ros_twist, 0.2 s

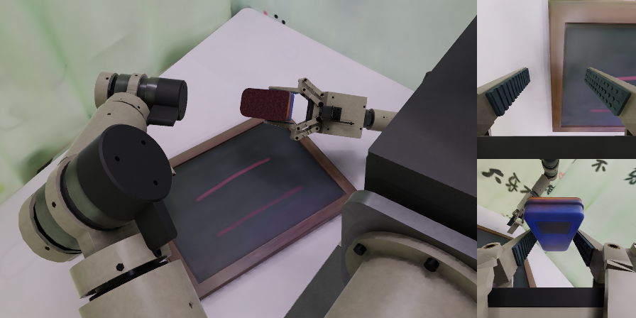R 366 -102 183, 75 63 22, 38 -67 63, 55. L 471 161 56, 0 0 -100, -31 -95 0, 74. Camera 43 396 861, 36 -44 -82, -78 -63 0

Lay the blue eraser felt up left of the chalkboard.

right_twist: {linear: {x: 0.000, y: 0.000, z: 0.000}, angular: {x: 0.00, y: 0.00, z: 0.00}}
right_gripper: {position: 0.050}
left_twist: {linear: {x: -0.017, y: -0.095, z: 0.035}, angular: {x: -0.31, y: 0.02, z: 0.22}}
left_gripper: {position: 0.076}
